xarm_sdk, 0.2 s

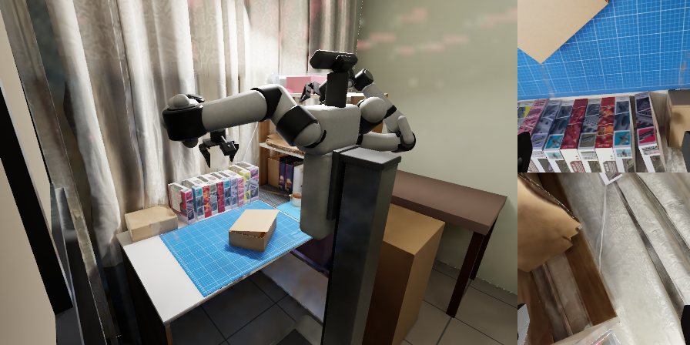R 275 -248 583, 78 1 -62, 30 87 40, 89. L 352 173 388, 14 -11 -98, 19 98 -8, 89. Camera -440 664 679, 71 -62 -34, -66 -76 0
right.set_servo_cartesian([275.2, -248.2, 582.6, 147.5, 42.7, 137.5])
right.set_gripper_position(843)
left.set_servo_cartesian([351.8, 172.8, 387.7, -175.1, 9.3, 169.6])
left.set_gripper_position(841)

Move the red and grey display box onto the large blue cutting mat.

left.set_servo_cartesian([335.8, 178.1, 375.4, -177.4, 6.6, 167.2])
